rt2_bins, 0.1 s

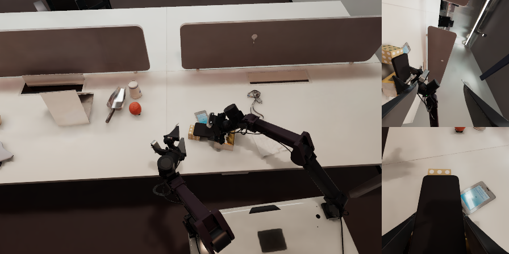R 446 165 62, 22 67 -71, 95 -31 0, 87. L 342 330 249, 93 -36 -1, 9 19 98, 88. Camera -180 345 1149, 52 -6 -85, -13 -99 0

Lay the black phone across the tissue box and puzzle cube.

0 128 128 128 128 128 128 0 128 128 128 128 128 128 0
